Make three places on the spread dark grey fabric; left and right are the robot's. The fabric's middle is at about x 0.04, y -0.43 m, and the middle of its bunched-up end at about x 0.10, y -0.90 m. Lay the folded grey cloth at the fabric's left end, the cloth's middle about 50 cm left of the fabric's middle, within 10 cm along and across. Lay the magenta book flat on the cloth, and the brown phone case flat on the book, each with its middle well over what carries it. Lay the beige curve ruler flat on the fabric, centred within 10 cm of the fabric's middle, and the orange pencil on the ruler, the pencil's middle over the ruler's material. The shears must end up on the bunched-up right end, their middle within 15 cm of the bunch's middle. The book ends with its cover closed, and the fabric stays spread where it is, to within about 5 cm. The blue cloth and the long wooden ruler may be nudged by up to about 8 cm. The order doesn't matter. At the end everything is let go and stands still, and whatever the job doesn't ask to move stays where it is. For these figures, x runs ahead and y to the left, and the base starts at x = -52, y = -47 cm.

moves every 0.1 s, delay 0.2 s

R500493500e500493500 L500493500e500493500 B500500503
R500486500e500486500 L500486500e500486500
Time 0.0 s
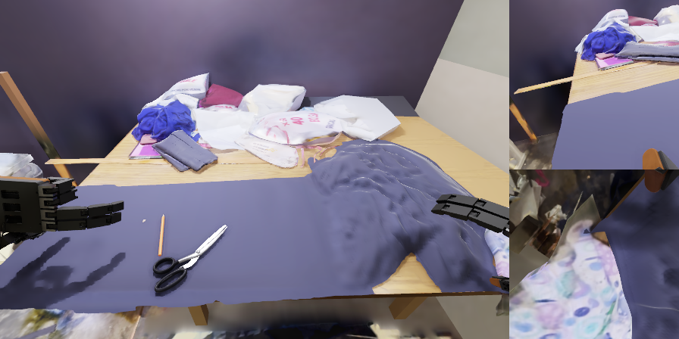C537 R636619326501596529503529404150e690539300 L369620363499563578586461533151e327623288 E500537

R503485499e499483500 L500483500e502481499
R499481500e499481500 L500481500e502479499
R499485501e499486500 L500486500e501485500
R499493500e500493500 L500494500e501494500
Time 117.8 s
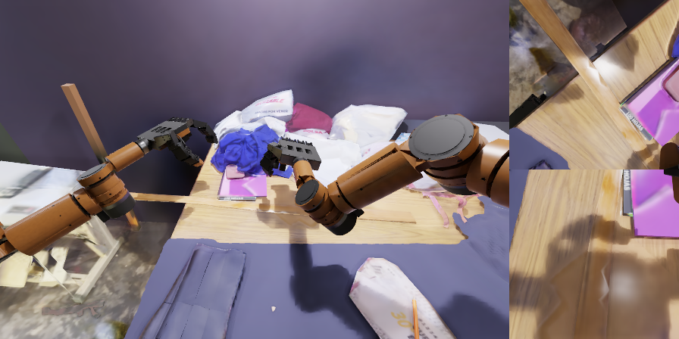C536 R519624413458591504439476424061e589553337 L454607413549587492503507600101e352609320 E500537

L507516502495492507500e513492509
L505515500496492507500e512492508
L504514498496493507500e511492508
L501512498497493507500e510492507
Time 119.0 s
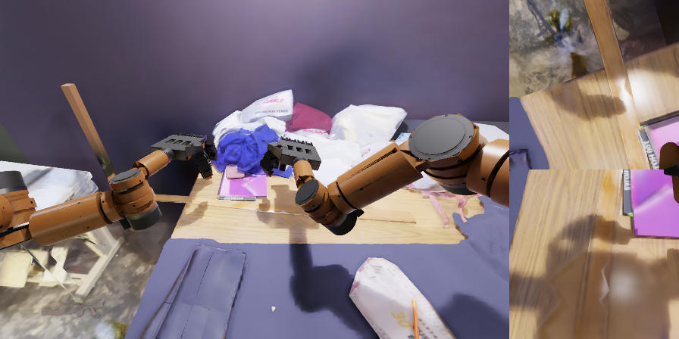C536 R519624413458591504439476424061e589553337 L455623413526596491468517593101e364601329 E500537

Le502499501
hold
hold
hold
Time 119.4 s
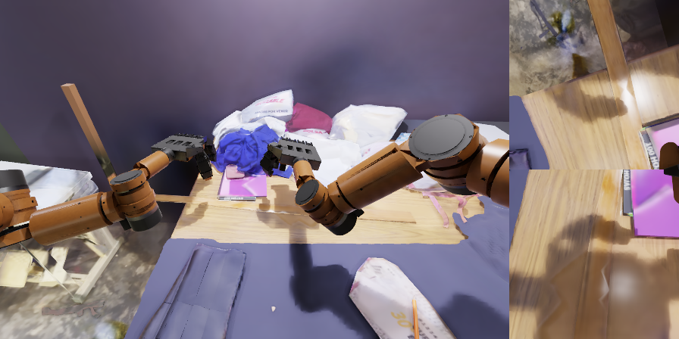C536 R519624413458591504439476424061e589553337 L455624412525596492466517593101e364600329 E500537

hold
R499505503 L500506502500499501500
R499509506 L501512505
R499511506500499500500 L501513505
R499508504 L500509503
R500508505 L501509503
R499509506 L501511505
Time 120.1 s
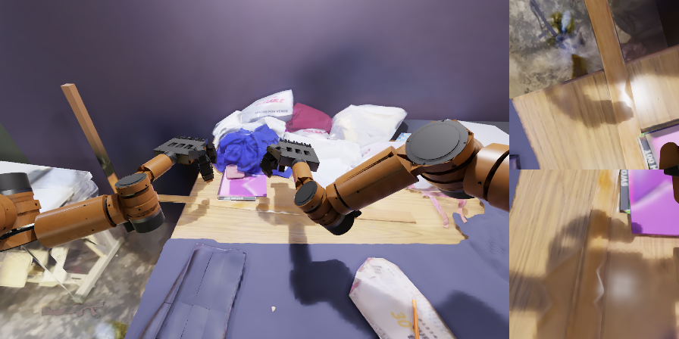C536 R519627415458591504440476424061e588556337 L455628414524597492465516592101e366602328 E500537

R499511506499499500500 L501513505499499500500
R500508504 L500509504
R500507504 L501509503
R499510505 L501512504e507510494
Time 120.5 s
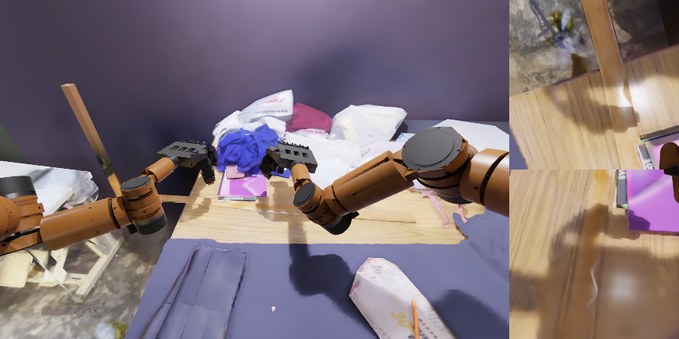C536 R518631418458591503440475424061e587559337 L455632416524597491465517592101e368604327 E500537

R499512505 L501513504e508511493
R500508503 L500509503500499500500
R500508502 L500509502
R500510502500499501500 L500511501
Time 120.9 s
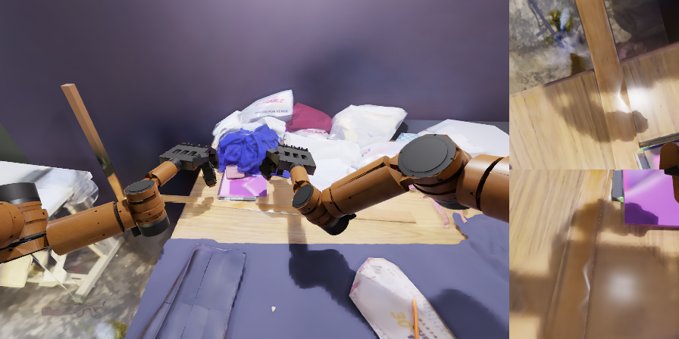C536 R518635420458591503440475424061e587562336 L456637418524597492464517592101e370607325 E500537

R500511501 L500511500
R501510501 L500510500
R500507500 L500507501
R500506500 L500506500
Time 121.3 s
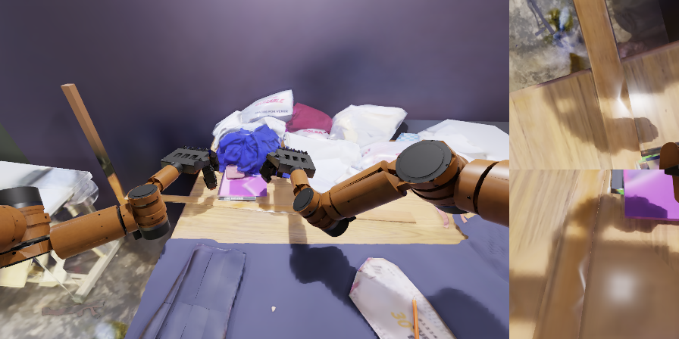C536 R518638421457590503441474423061e587565336 L456641418524597492464517592101e371609324 E500537

R499507500 L500506500
R499507500 L500507500
R500507499 L500506500
R500505499 L500505500
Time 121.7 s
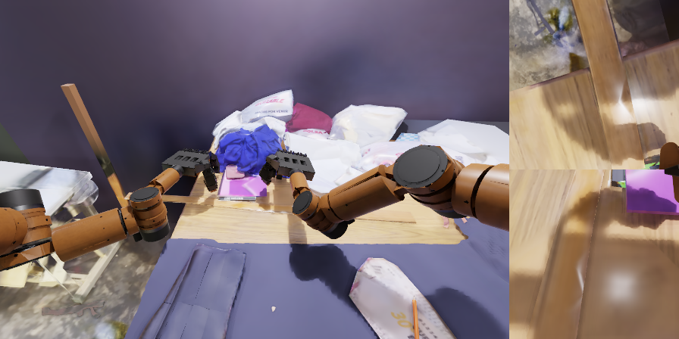C536 R518642421457590503441474423061e586568336 L456644418524597492464517592101e371610323 E500537

R500504500 L500504500
R500505500 L500504500
R500504500 L500503500
R500504499 L500503500
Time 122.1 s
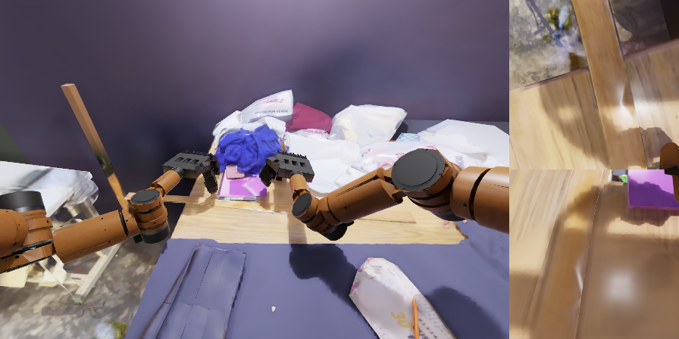C536 R518643421457590503441474423061e586569335 L456646418524597492464517592101e372611322 E500537

R500504499 L500504500
R500504500 L500504499
R500503500 L500503499
R499502500 L501501500
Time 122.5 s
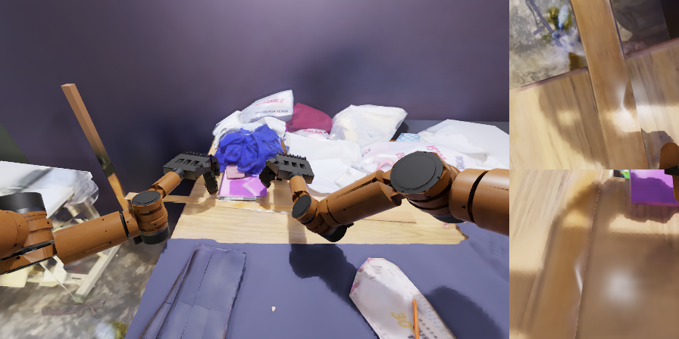C536 R518645421457590503441474423061e585570335 L456647418524597492464517592101e372611322 E500537

R498501500 L502500500
R498500499 L502500500
R498500499 L502500500
R498501500 L502500500
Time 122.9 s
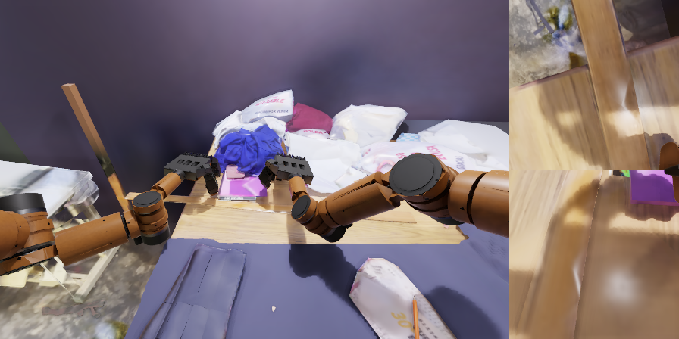C536 R517645421457590503441475423061e585571334 L456648418524597492464517592101e372612322 E500537

R498501500
R498501499 L502500500
R498500500 L503500500
R498500500 L503500500
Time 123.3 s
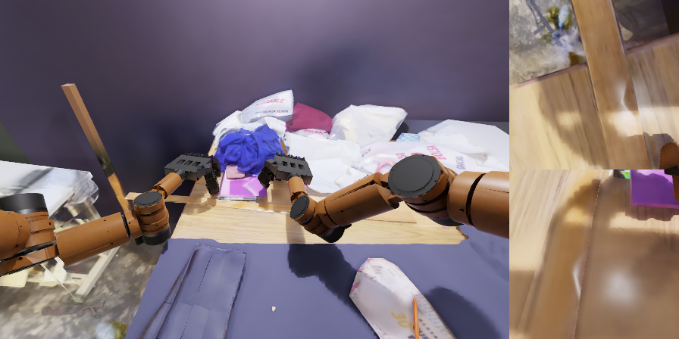C536 R517645421457590503441475423061e584572334 L457648418524597492464517592101e373612322 E500537

R497500500 L502500500
R497501499 L502500500
R498501499 L503500500
hold
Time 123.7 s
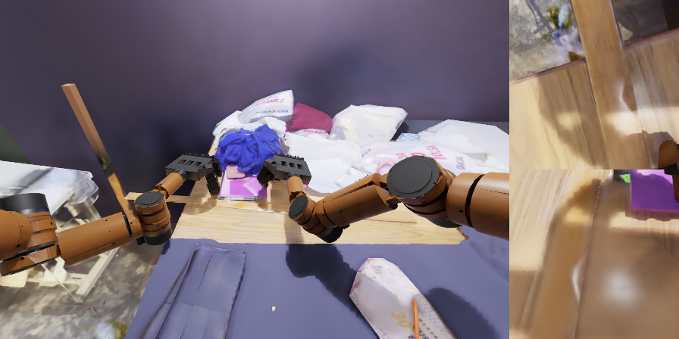C536 R516645421457590503441475423061e583572333 L458648418524597492464517592101e374612322 E500537

hold
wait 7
R498500500 L501500500
R498500500
L501500500
